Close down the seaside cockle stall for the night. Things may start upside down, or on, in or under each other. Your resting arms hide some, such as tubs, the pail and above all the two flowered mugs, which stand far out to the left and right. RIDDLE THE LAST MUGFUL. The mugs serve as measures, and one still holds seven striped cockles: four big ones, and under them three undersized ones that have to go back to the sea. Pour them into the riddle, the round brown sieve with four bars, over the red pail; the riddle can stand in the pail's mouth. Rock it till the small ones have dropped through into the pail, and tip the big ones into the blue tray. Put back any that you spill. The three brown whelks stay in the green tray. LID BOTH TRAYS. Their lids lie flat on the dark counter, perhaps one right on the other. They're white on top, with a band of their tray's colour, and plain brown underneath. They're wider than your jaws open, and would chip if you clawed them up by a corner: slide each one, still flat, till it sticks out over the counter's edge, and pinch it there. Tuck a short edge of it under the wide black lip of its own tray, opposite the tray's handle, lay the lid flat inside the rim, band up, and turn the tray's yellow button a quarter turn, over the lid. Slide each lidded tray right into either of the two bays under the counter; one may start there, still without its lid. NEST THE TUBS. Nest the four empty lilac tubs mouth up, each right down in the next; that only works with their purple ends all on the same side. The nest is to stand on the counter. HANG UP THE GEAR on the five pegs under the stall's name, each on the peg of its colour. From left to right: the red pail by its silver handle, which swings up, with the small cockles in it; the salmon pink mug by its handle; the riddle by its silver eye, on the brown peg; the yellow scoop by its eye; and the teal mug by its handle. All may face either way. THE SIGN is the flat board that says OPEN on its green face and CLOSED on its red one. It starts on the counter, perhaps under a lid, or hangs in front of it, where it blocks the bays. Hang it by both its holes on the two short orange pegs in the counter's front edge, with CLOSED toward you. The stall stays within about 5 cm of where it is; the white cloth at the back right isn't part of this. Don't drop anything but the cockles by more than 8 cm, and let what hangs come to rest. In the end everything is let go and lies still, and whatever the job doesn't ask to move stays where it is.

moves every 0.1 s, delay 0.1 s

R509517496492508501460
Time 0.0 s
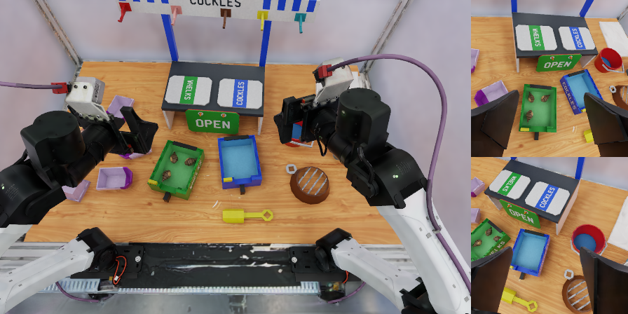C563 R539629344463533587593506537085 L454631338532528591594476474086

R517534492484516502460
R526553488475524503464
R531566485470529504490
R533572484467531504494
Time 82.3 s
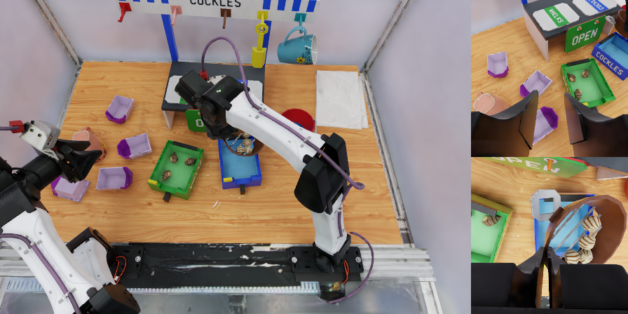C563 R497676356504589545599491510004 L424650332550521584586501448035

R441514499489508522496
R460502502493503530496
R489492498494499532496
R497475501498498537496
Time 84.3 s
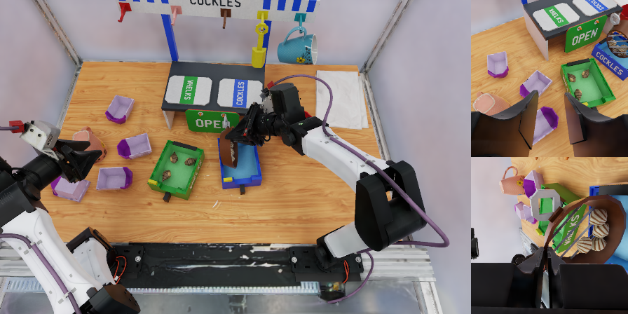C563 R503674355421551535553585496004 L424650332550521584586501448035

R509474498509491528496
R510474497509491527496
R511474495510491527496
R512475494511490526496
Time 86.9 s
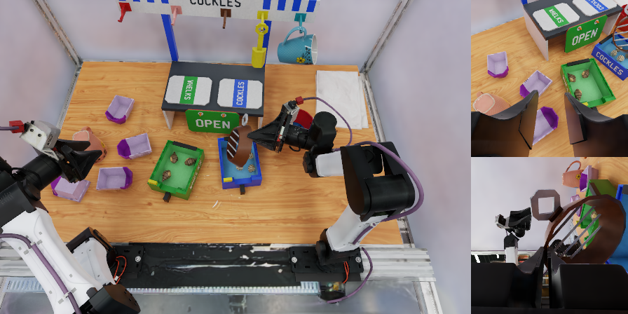C563 R517671354405501532501600500004 L424650332550521584586501448035

R499496507494506497496
R498492513488511494496
R492479522493524485496
R486463529502534477496
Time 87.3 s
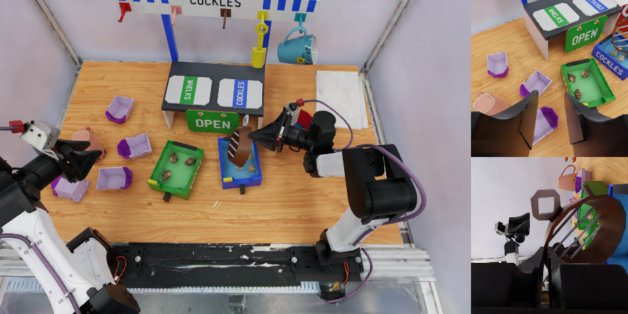C563 R517673356408507538505600492004 L424650332550521584586501448035

R480452535510539472496
R481453541513543470496
R488464548511546471496
R493470551510548471496
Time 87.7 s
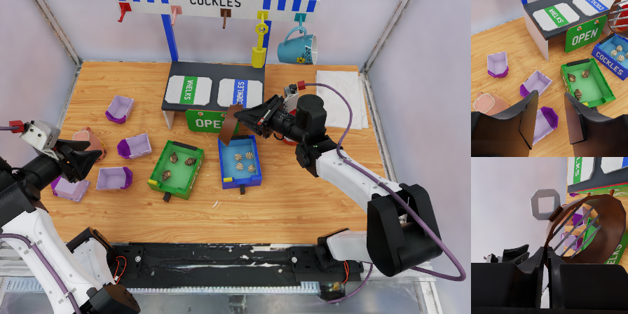C563 R507655363425517564524597501004 L424650332550521584586501448035

R497469550511548472496
R498466550512547473496
R500468547513547474496
R502470544513547475496
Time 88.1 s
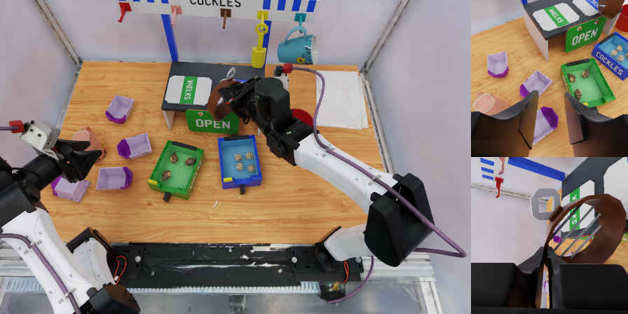C563 R499647375460523589547588499004 L424650332550521584586501448035

R505473540513546476496
R506475538513546477496
R505481538512543478496
R502485538511540479496
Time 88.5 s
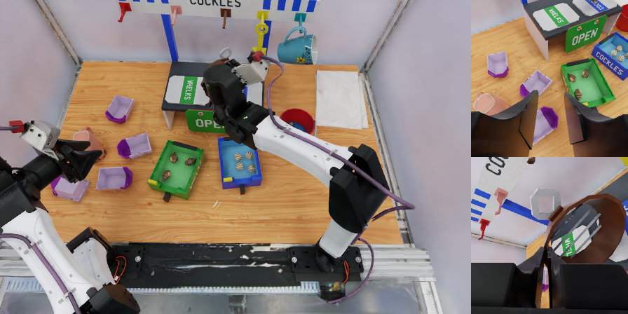C563 R493643389501516599565575487004 L424650332550521584586501448035

R501487541509530484496
R502486542508521490496
R506481536506512497496
R508477530506507502496
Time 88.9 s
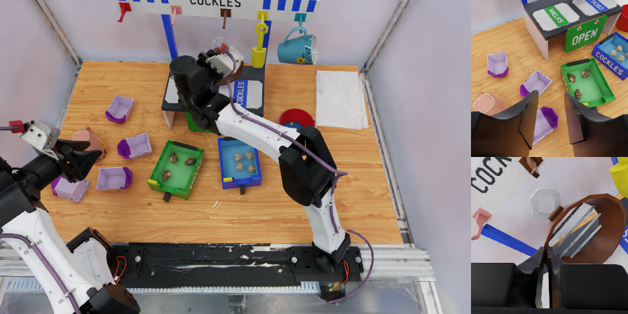C563 R489646402527507596574563474004 L424650332550521584586501448035

R511476519505505503496
R507480509504503503496
R502486501503501502496
R499489499502500502496
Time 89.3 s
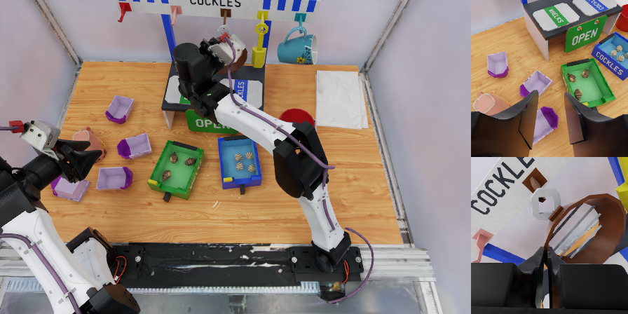C563 R491643409532504595572564473004 L424650332550521584586501448035

R498489499502500502496
R497489499502500503496
R498490499502500503496
R499492499
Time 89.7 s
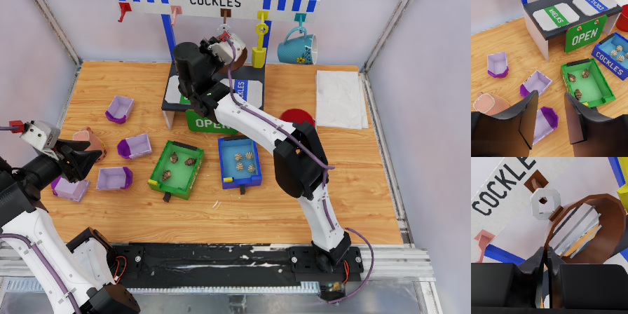C563 R491641409532504595572564473004 L424650332550521584586501448035

R500498499
hold
hold
R501500502
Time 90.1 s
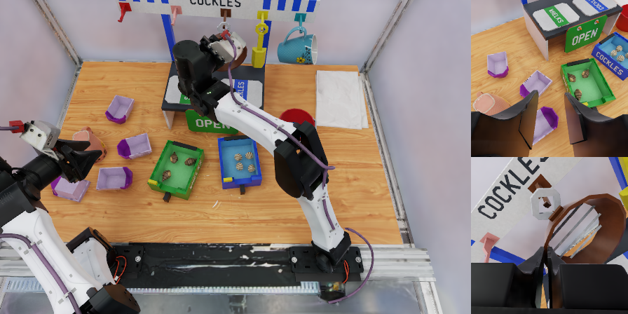C563 R491640409532503595571565474004 L424650332550521584586501448035

R500501504
R499501506
R498504507
R497508507
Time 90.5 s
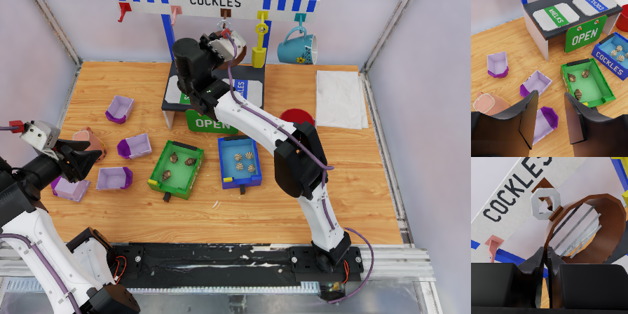C563 R491639410532503595570567474004 L424650332550521584586501448035

R498509508
R499507507
R499507506
R500508509
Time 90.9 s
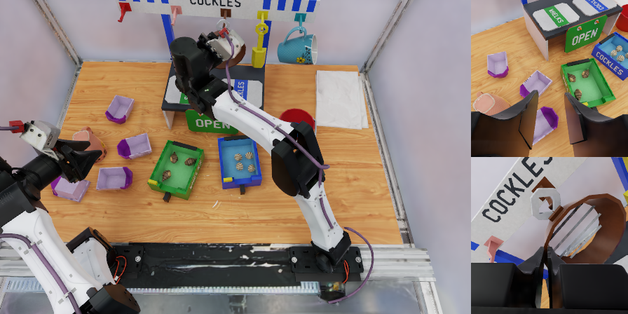C563 R490639410534503594570567473004 L424650332550521584586501448035

R500509512
R500509512
R500510514
R501511516499497499496
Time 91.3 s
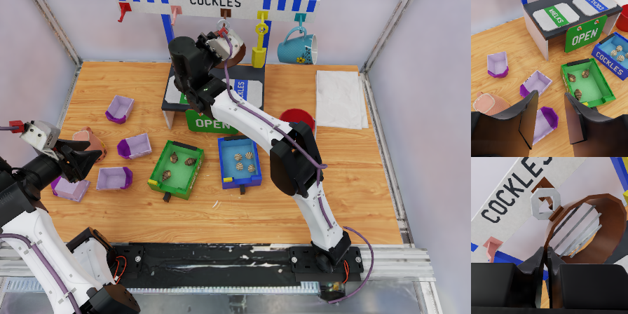C563 R490639411535503594569567472004 L424650332550521584586501448035

R501511515499497499496
R501514516499496499496
R501516516499496499496
R501517516499496498496
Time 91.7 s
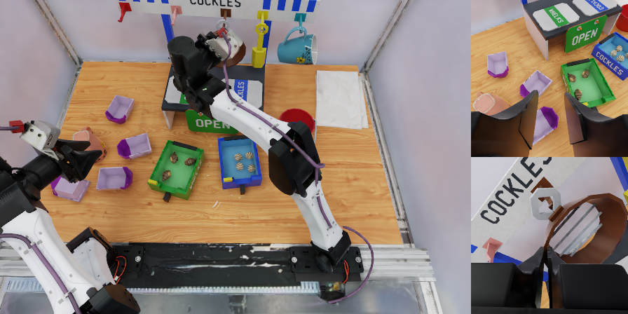C563 R490639411536503593569567472004 L424650332550521584586501448035

R502516516499496498496
R502516516499496498496
R502516515498496498496
R502516515498496498496
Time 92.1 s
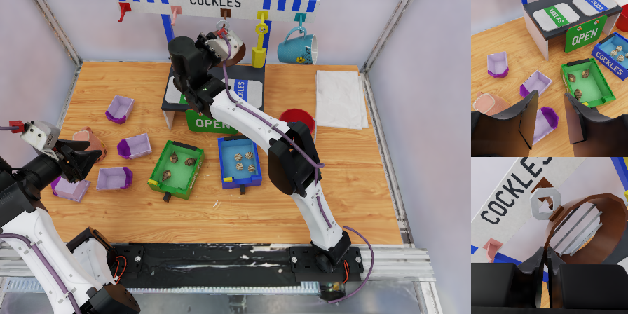C563 R490639411536502593568567472004 L424650332550521584586501448035

R502516515498496498496
R502516515498496498496
R502516515498496498496
R502516515498496498496
R500514510498496498496
R499513506498496498496
R499513505498496498496
R498512502498496498496
R498511500498496498496
R498510498498496498496
R498505495499496498496
R499499492500497499496
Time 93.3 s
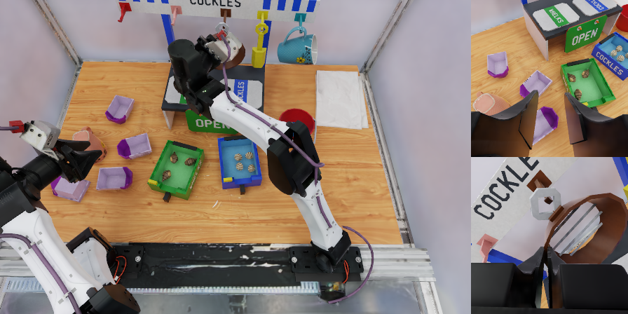C563 R490642411535503594570566472004 L424650332550521584586501448035

R499496491500497499496
R500495492499497499496
R502490493
R501488494501497500496
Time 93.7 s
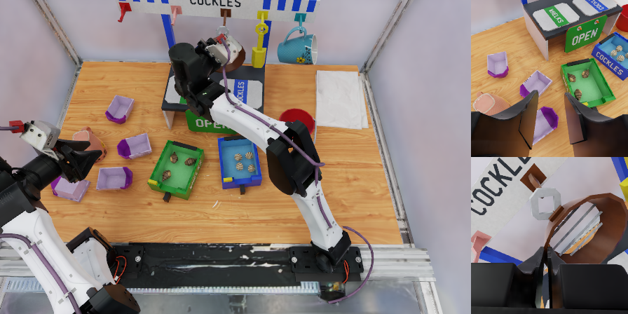C563 R490645411535504594570565471004 L424650332550521584586501448035

R502488494
R502487494
R502486494501497501496
R501484495502498501496
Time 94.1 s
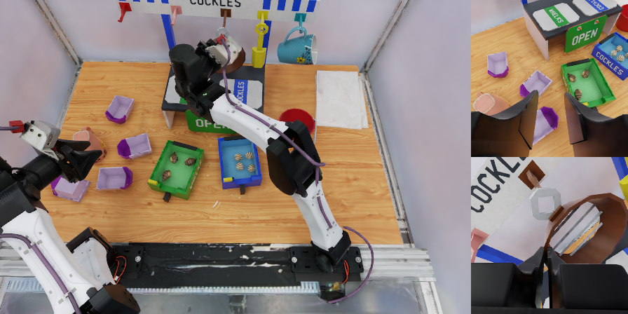C563 R490645411534504594571564471004 L424650332550521584586501448035

R501486496
R500495498
R498503500
R498507501
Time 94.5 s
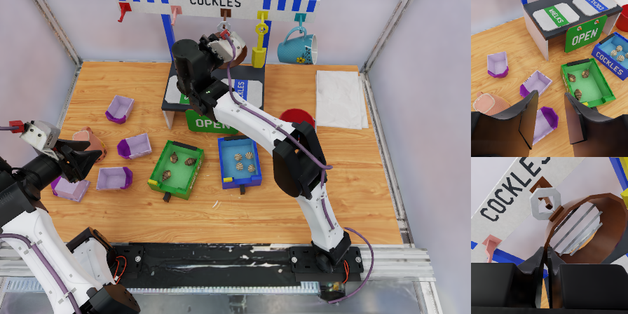C563 R491640410533503594570566474004 L424650332550521584586501448035

R497506501
R498506501
R498506501
R498506501
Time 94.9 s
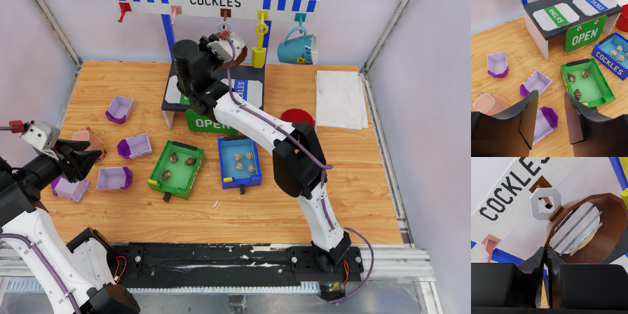C563 R491640409533503594570566474004 L424650332550521584586501448035

R498506501
R498506501
R498506501
R499506501
R499506501
R499506501
R499506501
R499505501
R499504501
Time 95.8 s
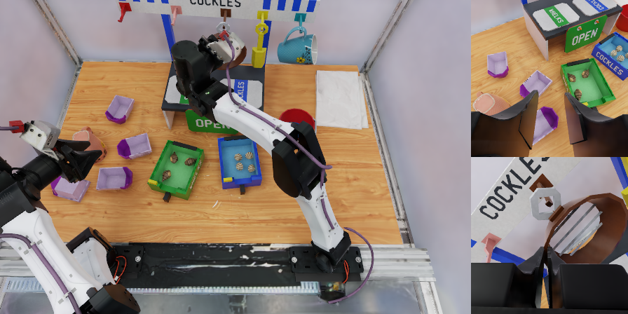C563 R491640409533503594570566474004 L424650332550521584586501448035

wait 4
R502499503
R504499505
R504498506
R504498508
R503498508
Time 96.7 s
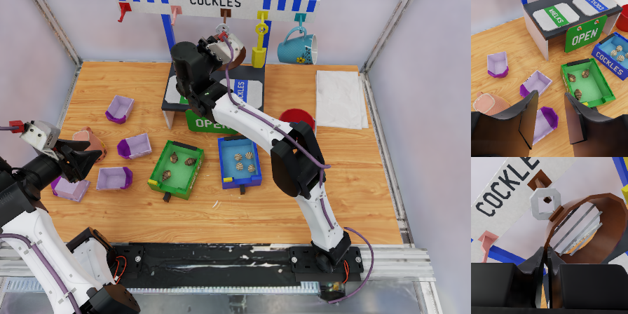C563 R490642410532503595571565474004 L424650332550521584586501448035

R503497509
R505493510
R507488509
R508487507
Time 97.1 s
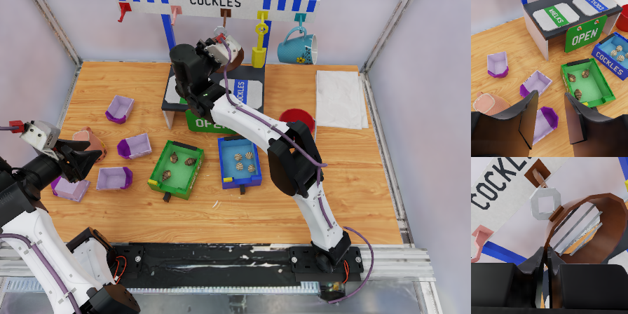C563 R489645411531504595572564474004 L424650332550521584586501448035

R508487507
R508487507
R508487507
R508487507
R507488507
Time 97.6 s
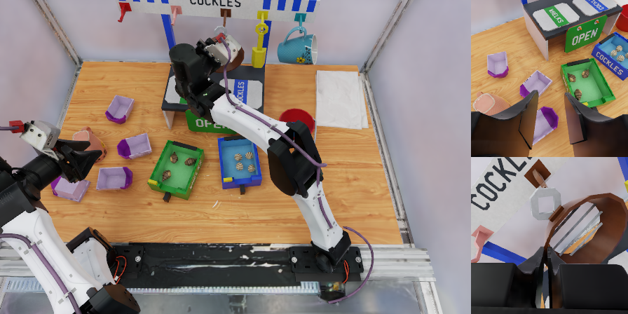C563 R489644411532504595572564473004 L424650332550521584586501448035

R507490506
R505495505
R502500502
R498500498
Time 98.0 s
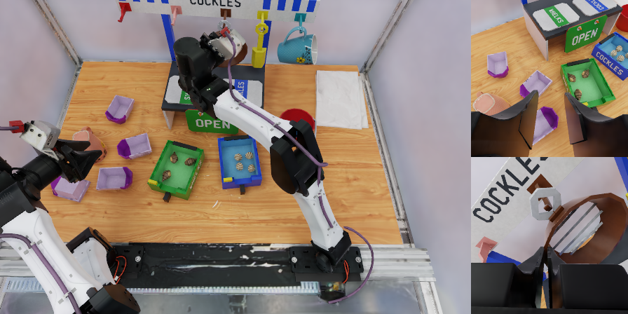C563 R491641413532503595571565474004 L424650332550521584586501448035

R498500498
R498500498
R498500498
R499500498
R499500498
R499500498
R499500498
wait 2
R500501503
R500502507
R499502507
R498504508
R498505510
R499504510
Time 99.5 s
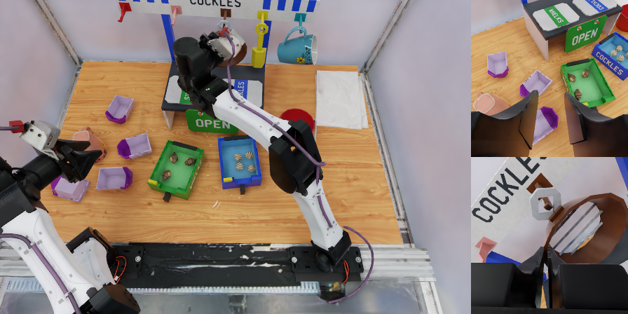C563 R491642414533503594571566473004 L424650332550521584586501448035

R501505510
R501507509
R502507508
R501506507
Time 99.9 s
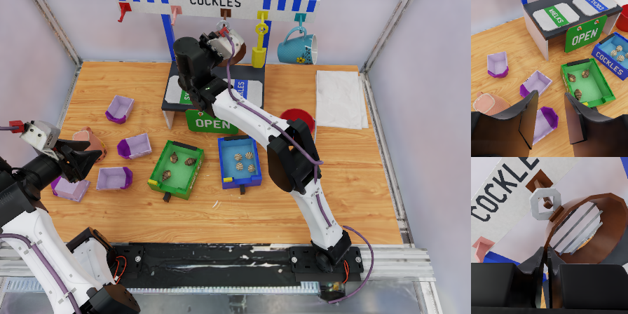C563 R490643415532503595571566474004 L424650332550521584586501448035

R501505506
R501503505
R502503505
R502503504
R502503504
R502503504
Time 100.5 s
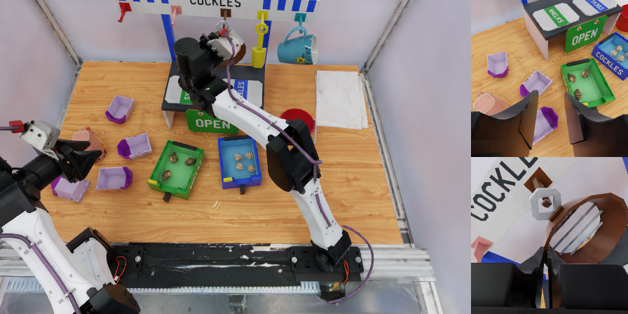C563 R490644416532503595571566474004 L424650332550521584586501448035

R501502503
hold
hold
R498499499
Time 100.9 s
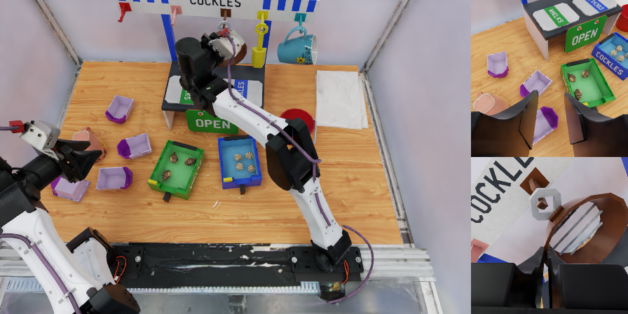C563 R491645417533503595571566474004 L424650332550521584586501448035

hold
hold
hold
hold
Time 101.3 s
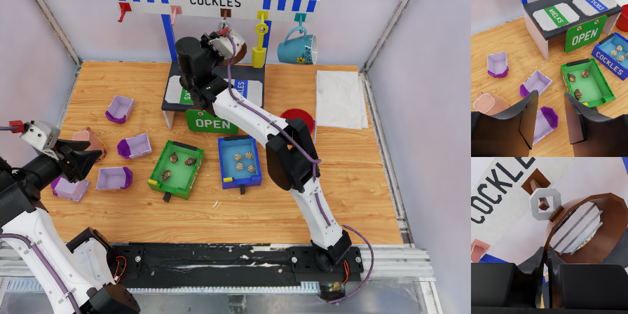C563 R491644417532503595571566474004 L424650332550521584586501448035

hold
R500500499499500500522
R500500500499500500522
R500501500499500500520
R500504499
R500506499
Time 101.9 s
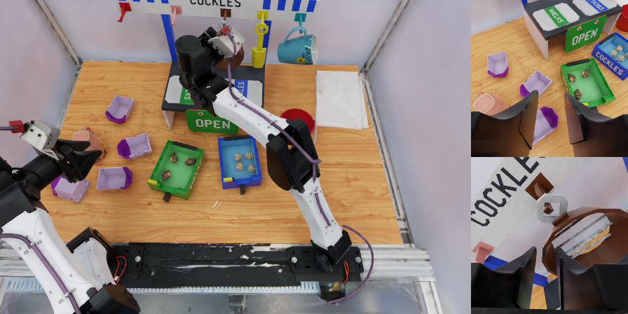C563 R491643417532502595570567474025 L424650332550521584586501448035

R500506500
R501505500
R500504500
R500503500
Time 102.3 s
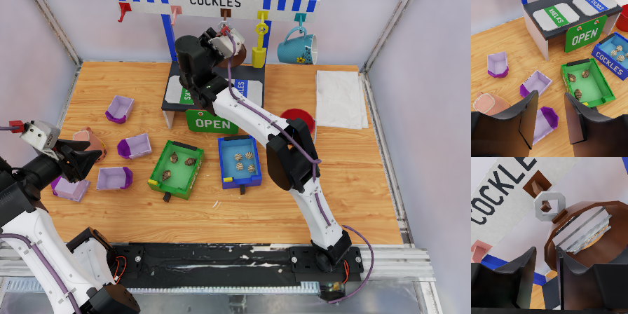C563 R491644417532503595570566474025 L424650332550521584586501448035

R496501488501501500500
R493500477501502501500
R490499466
R487487457503502502500
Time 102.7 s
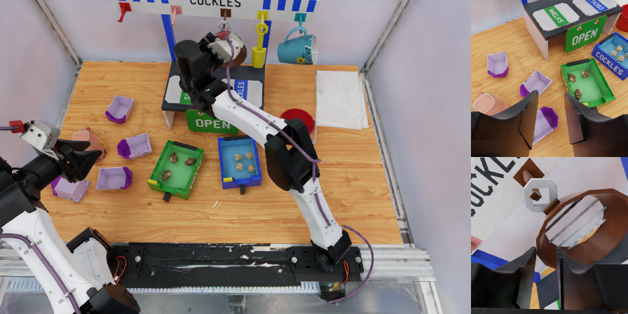C563 R490650415533505594572563471025 L424650332550521584586501448035

R486471458506500505500
R490458463508499507500
R497463480506492502474
R503475493503486496474
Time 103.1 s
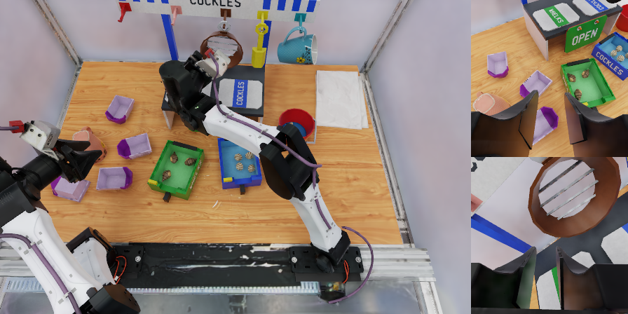C563 R483652404529506596575561474020 L424650332550521584586501448035

R505492501498477487484
R504501505496471481500
R507507506495467477500
R507507506495466477500
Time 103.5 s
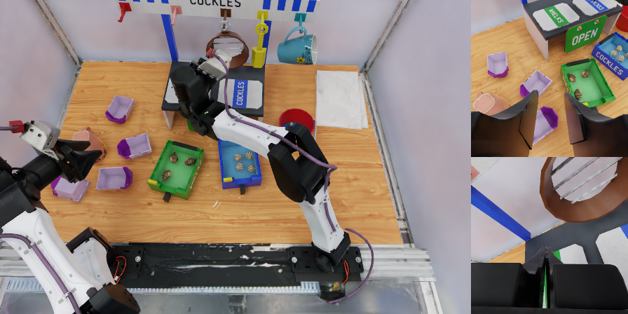C563 R483659403510511599587547486000 L424650332550521584586501448035

R505506503495464477500
R502505502495463477500
R503506500495463476500
R505509499494464475500
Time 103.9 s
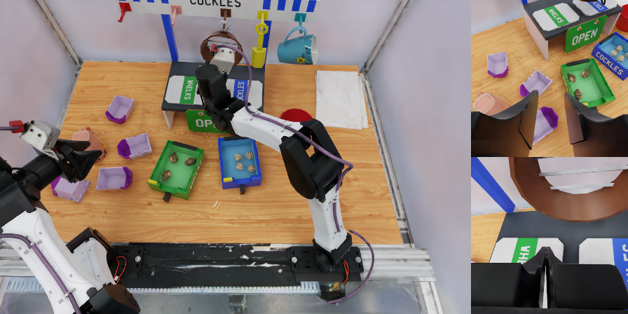C563 R487669406484523596596525510000 L424650332550521584586501448035

R507508501495467477500
R508506503497470479500
R506501505501478486500
R503498509504485492500
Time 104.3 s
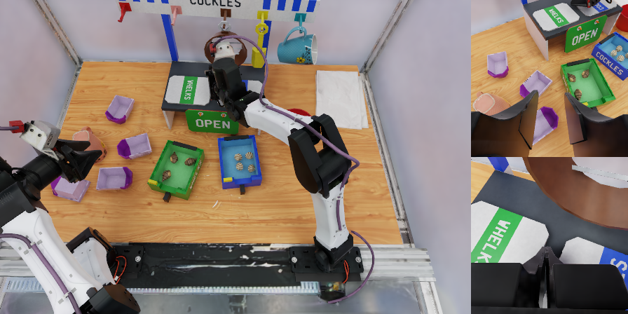C563 R491678407465539585593507536000 L424650332550521584586501448035

R499500508505491496500
R498505506504495498500
R498502506504498499500
R500500506504499499500
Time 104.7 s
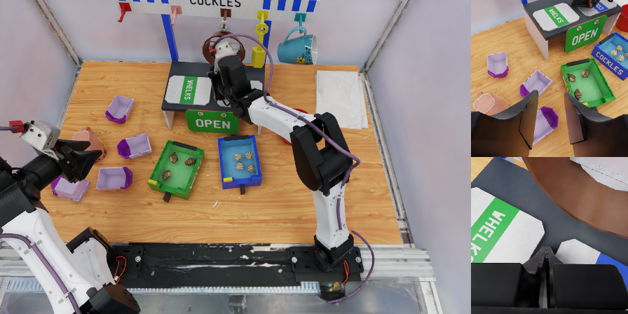C563 R491680408459540582590502543000 L424650332550521584586501448035

R501500505504499500500
R501500505504499500500
R501500505504499500500
R501500505504499500500
R501500505503500500500
